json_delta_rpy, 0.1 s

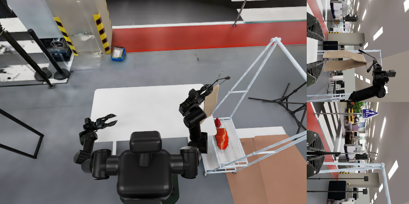R 483 -436 556, 61 -79 8, -79 -61 1, 5. L 415 256 225, 22 -94 26, -97 -23 0, 40. Camera -141 -40 1411, 51 -1 -86, -2 -100 0

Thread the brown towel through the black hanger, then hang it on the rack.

{"right": {"position": {"x": -1.5, "y": -17.3, "z": 3.9}, "rotation": {"roll": -0.3, "pitch": 0.0, "yaw": -2.5}, "grip": 0.00}, "left": {"position": {"x": 0.2, "y": -0.3, "z": 0.2}}}
